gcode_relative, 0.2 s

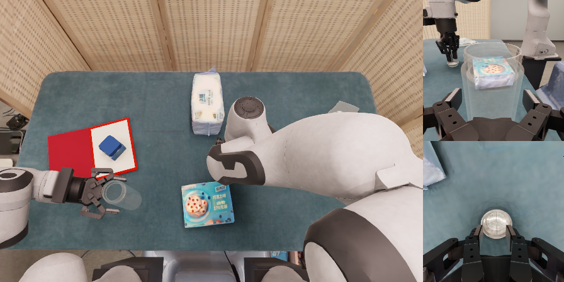R 428 -109 47, -2 2 -100, -28 -96 -1, 34. L 273 242 124, -8 -96 -27, -100 8 0, 85. Camera 157 -23 868, 36 -1 -93, 0 -100 1

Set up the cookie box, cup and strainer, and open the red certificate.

T1 G91 G1 X-0.2 Y0.3 Z-4.1 A0.3 B0.0 C-0.1 S34.2
T2 G91 G1 X1.3 Y-0.7 Z0.2 A-0.6 B-0.1 C0.3 S85.0
